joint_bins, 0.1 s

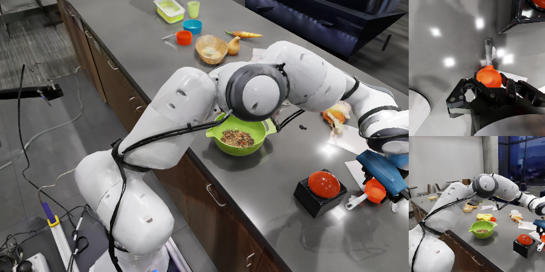R joints 9 50 -41 -83 37 121 -27, 671 -257 27, 1 1 -100, 23 97 1, 69. Camera -40 -346 787, 40 56 -72, 81 -58 0

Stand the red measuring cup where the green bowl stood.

128 128 128 128 128 128 128 86
